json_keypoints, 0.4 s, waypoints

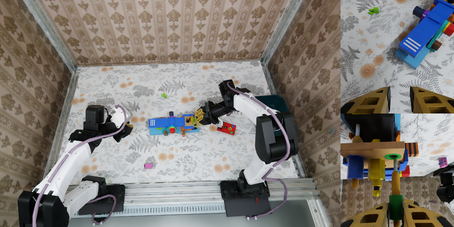R 290 -122 127, -4 79 -61, -100 -3 3, 13. L 261 179 150, 50 -56 -67, -74 -67 0, 21. Camera -138 -9 939, 49 1 -87, -3 -100 -2
{"right": {"points": [294.6, -216.2, 200.7, 306.5, -121.0, 126.7, 273.3, -122.0, 127.5]}, "left": {"points": [201.2, 246.1, 229.7, 245.5, 165.7, 149.8, 275.9, 193.0, 149.6]}}

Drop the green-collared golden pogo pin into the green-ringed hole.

{"right": {"points": [294.0, -217.5, 196.1, 301.8, -125.1, 119.3, 281.8, -125.5, 119.4]}, "left": {"points": [201.1, 246.0, 229.8, 245.8, 165.9, 149.8, 275.5, 192.7, 149.6]}}
